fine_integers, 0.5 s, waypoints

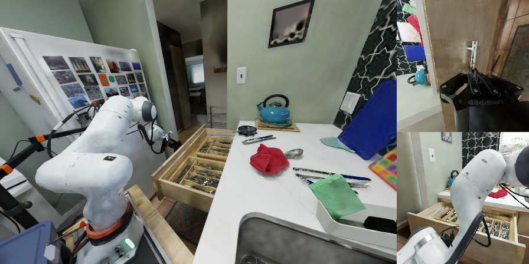R 542 262 -145, 30 -84 -45, -15 43 -89, 12. Camera 42 -438 396, 64 65 -41, 68 -73 -10
54226,26203,-14491,-4314,24966,-15313,1230

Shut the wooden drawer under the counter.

56763,17214,-14429,-4223,24948,-15585,0
